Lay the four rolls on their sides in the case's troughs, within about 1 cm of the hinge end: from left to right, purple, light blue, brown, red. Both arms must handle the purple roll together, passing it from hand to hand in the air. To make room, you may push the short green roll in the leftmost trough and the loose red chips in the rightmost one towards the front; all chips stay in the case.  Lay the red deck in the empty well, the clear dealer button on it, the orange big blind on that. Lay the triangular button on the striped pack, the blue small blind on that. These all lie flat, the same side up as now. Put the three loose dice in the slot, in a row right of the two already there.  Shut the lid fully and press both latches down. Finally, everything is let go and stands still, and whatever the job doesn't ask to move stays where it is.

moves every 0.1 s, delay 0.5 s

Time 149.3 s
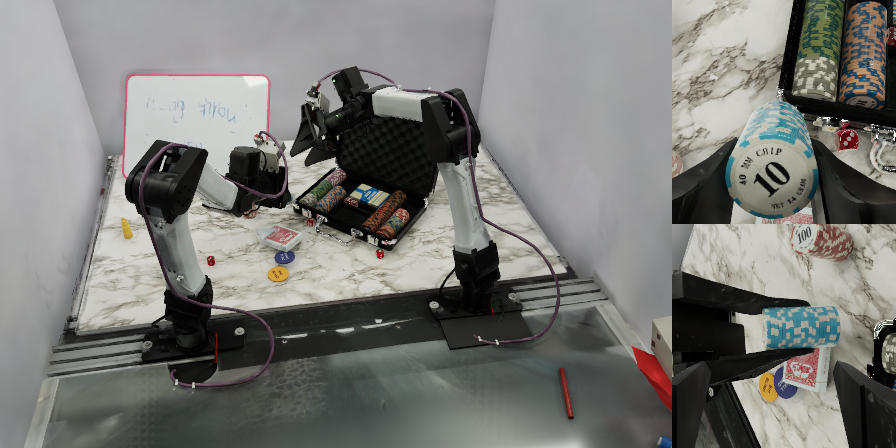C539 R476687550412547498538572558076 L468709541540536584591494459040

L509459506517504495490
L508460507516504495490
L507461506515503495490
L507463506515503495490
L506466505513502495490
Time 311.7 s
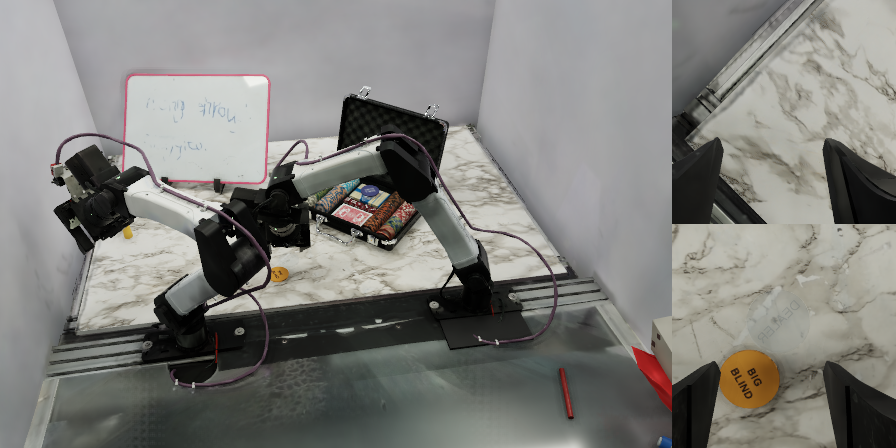C539 R472717501497575566600498507063 L376692475438566542557501582061

R500510506499500500507
R500517510499500500507
R500519512499500500505
R501524512
R502524513
R502522511
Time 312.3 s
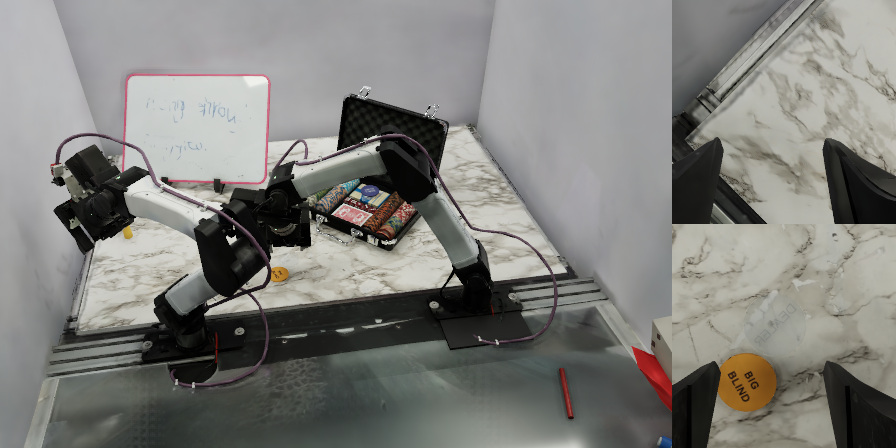C539 R472717501497574567600497507064 L376692475438566542557501582061

R502517508
R502515506
R502515505
R503516505
R503515505
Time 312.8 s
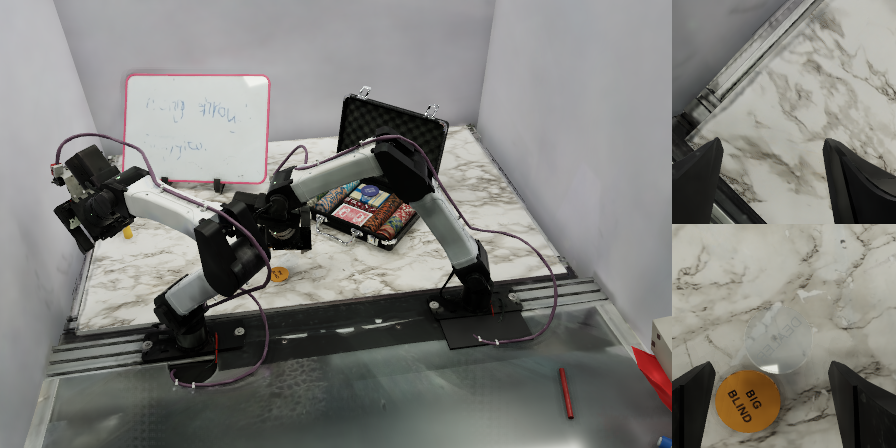C539 R472722504497574568600498506070 L376692475438566542557501582061

R503515504
R503515503
R504515503
R505513503
R505511503
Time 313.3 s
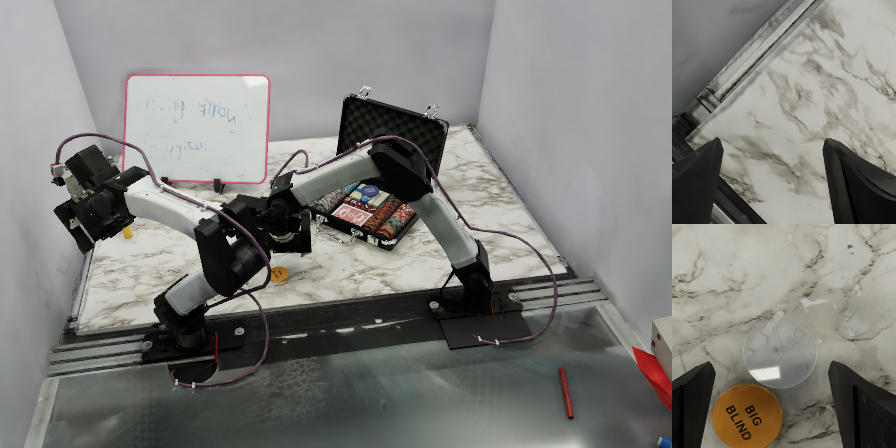C539 R471725505497573568600498507070 L376692475438566542557501582061

R504509503
R504509503
R505508503
R505508502
R504507502
